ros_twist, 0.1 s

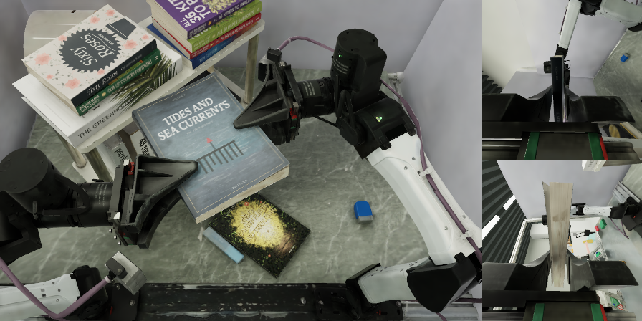R 162 -16 485, -18 98 -3, -6 -4 -100, 25. L 76 57 486, 3 -100 5, -5 -5 -100, 22. Camera -180 6 957, 52 -4 -86, -1 -100 4

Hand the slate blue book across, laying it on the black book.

right_twist: {linear: {x: 0.001, y: 0.000, z: 0.007}, angular: {x: 0.02, y: -0.05, z: -0.06}}
right_gripper: {position: 0.018}
left_twist: {linear: {x: -0.008, y: -0.005, z: -0.018}, angular: {x: 0.06, y: 0.02, z: 0.01}}
left_gripper: {position: 0.011}
